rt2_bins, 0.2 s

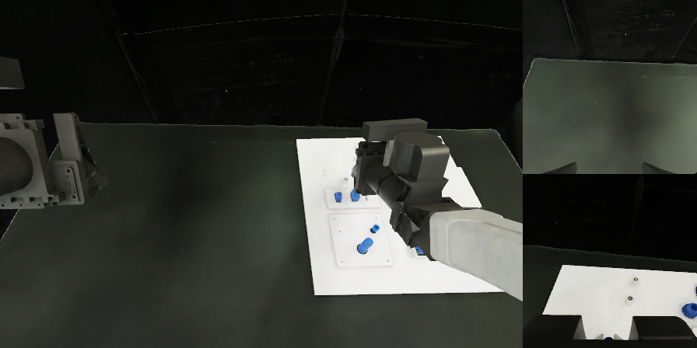R 457 -213 65, 87 8 -49, 9 -100 0, 10. L 330 253 234, 75 0 -67, 1 -100 1, 73. Camera 136 -12 539, 56 1 -83, 0 -100 -2

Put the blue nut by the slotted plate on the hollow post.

0 127 129 124 128 130 128 255 128 128 128 128 128 128 5
